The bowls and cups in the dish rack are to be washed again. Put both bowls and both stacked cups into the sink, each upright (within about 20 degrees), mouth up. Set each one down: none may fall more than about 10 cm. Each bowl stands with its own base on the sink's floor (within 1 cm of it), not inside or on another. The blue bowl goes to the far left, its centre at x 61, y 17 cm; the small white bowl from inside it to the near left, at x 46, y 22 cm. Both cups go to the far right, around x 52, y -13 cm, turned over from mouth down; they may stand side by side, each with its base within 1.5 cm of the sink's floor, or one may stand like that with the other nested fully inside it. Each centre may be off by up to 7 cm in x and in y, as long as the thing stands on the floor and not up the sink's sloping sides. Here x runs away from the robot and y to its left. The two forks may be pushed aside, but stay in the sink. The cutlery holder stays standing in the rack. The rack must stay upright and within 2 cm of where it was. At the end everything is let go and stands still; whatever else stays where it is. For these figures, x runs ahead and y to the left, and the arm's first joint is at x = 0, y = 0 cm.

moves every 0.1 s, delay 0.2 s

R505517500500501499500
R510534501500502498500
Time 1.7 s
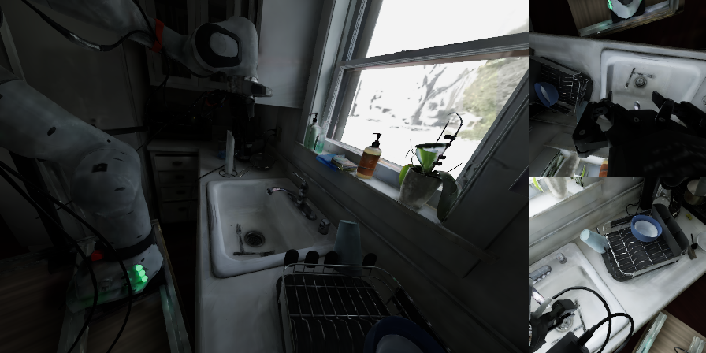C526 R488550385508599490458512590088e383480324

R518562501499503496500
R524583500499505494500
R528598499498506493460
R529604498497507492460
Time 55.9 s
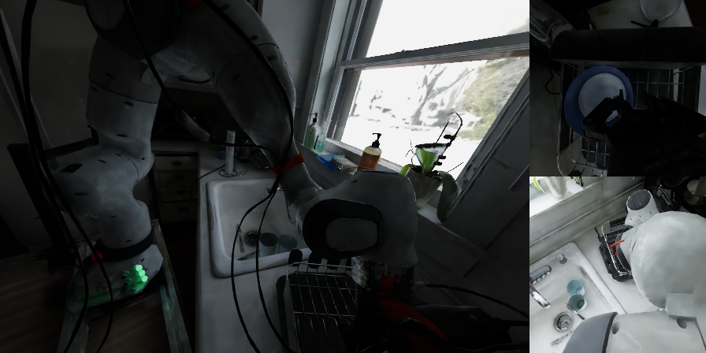C526 R562604275514591461401511492044e460485338

R501499500501500500460
R501499500501500500460
R500500501501500500469
R500500502501500500479
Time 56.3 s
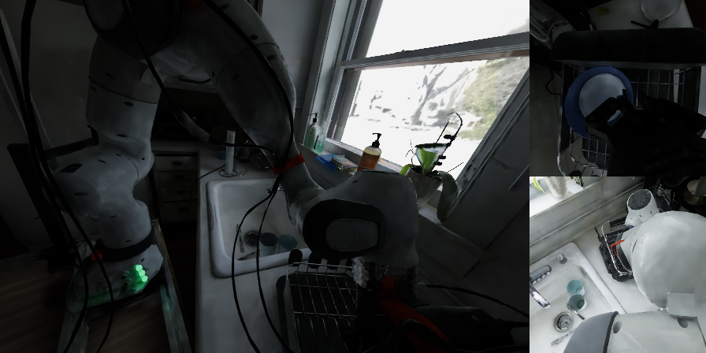C526 R562604274514591461401511492026e460485337

R499500502500500500489
hold
hold
hold
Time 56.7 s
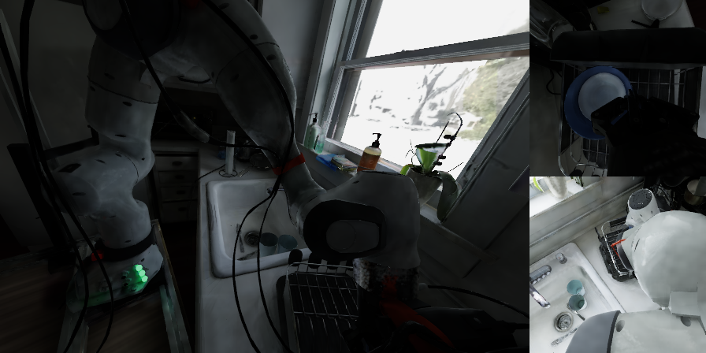C526 R562604274514591461401512492004e460485337

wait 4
R496490505
R494480508
R486458520
R478438531
R473432537
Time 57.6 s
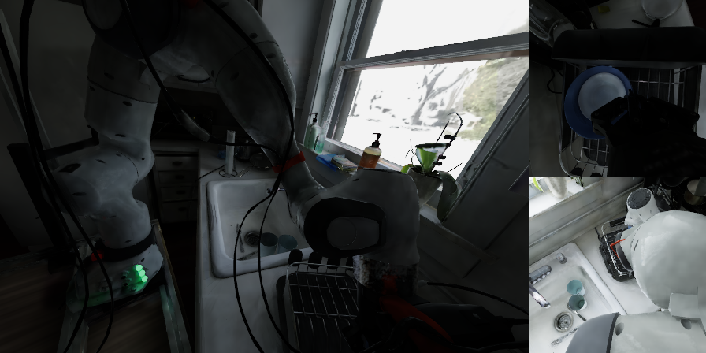C526 R562603276514591461401511491004e458484337

R469434540
R473456527
R480476515
R487492504
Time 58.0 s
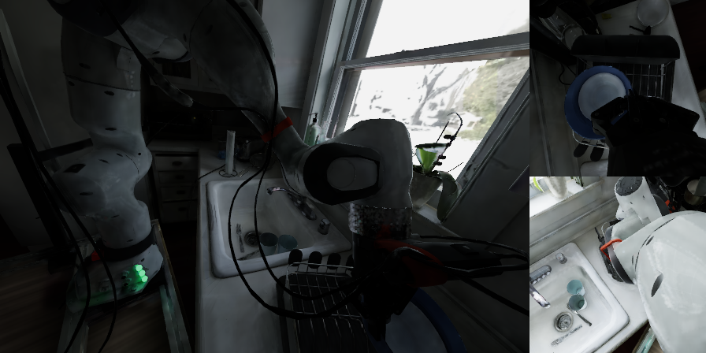C526 R558585286514591461401511490004e446478338

R492500499
R495501497
R497499497
R499497497
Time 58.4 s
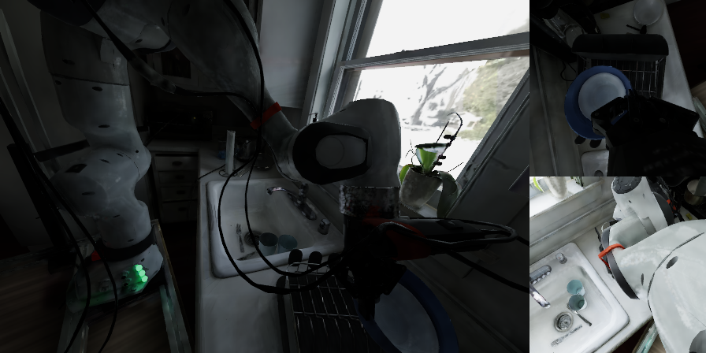C526 R555582289514592462401511490004e439475337

R499497498
R499497499
R499498499
R499498499
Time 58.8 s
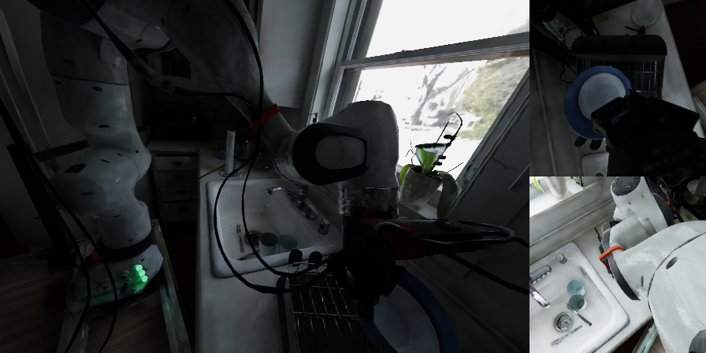C526 R554582289514591461401511492004e439475337

hold
hold
hold
hold
